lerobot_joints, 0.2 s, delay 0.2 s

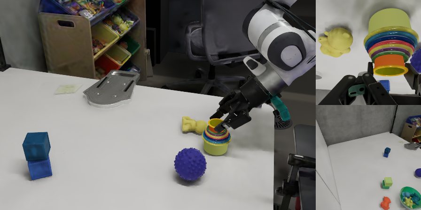R joints -89 49 41 -131 86 165 -165, 411 -281 88, 66 25 -71, -35 94 0, 51. Camera 355 543 646, 23 -82 -52, -96 -27 0
{"j1.pos": -89.4, "j2.pos": 48.6, "j3.pos": 40.8, "j4.pos": -130.7, "j5.pos": 85.6, "j6.pos": 165.2, "j7.pos": -165.4, "grip.pos": 58}

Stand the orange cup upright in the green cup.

{"j1.pos": -90.0, "j2.pos": 48.8, "j3.pos": 41.2, "j4.pos": -131.0, "j5.pos": 85.2, "j6.pos": 165.7, "j7.pos": -165.5, "grip.pos": 13}
